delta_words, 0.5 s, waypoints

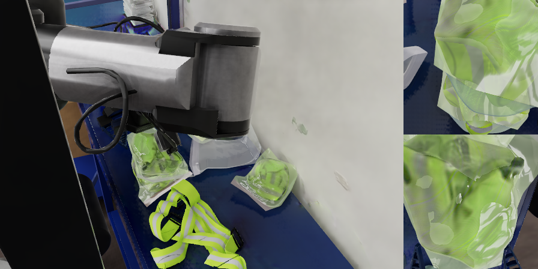R -129 634 722, -18 94 29, -86 0 -51, 101. L -151 703 790, 54 52 -67, -78 -1 -63, 100. Camera 789, 0 66 75, 100 0 0

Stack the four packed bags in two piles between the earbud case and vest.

R right 0 tipaway 0 open 1 L right 3 up 54 away 43 tipaway 5 ccw 10 tipleft 4 open 1
